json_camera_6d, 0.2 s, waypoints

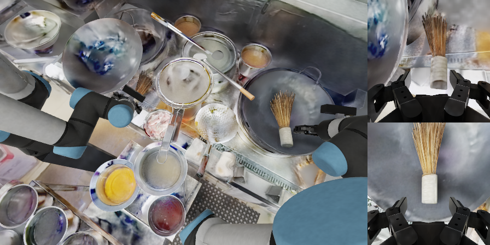R 490 37 684, 4 8 100, 99 13 -5, 69. L -266 -108 831, -20 -31 93, 79 50 34, 64. Camera 929, 0 -37 -93
{"right": {"position": [0.490, 0.037, 0.684], "rotation": [0.135, -0.988, 0.076, 0.990, 0.132, -0.050], "gripper": 0.069}, "left": {"position": [-0.266, -0.108, 0.831], "rotation": [0.575, -0.805, -0.143, 0.792, 0.505, 0.343], "gripper": 0.064}}

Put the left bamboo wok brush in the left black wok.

{"right": {"position": [0.490, 0.037, 0.684], "rotation": [0.136, -0.988, 0.075, 0.990, 0.132, -0.049], "gripper": 0.069}, "left": {"position": [-0.263, -0.115, 0.854], "rotation": [0.575, -0.805, -0.142, 0.791, 0.505, 0.345], "gripper": 0.064}}
